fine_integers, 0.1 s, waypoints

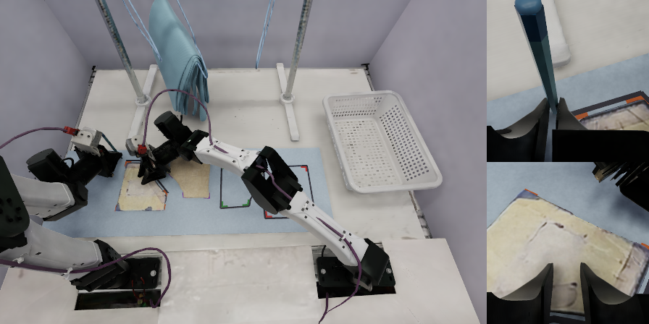R 266 298 22, -50 83 -26, 85 52 1, 24. L 339 383 42, 89 -28 -36, -29 -96 1, 7. Camera -10 7 692, 44 -3 -90, -1 -100 3
26644,29820,2241,-9176,-16530,-7190,2391,33863,38287,4177,24230,-3542,16678,681

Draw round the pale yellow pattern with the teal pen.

26550,29750,2052,-9261,-16614,-7272,2415,29119,36955,1711,25217,-2860,14954,0
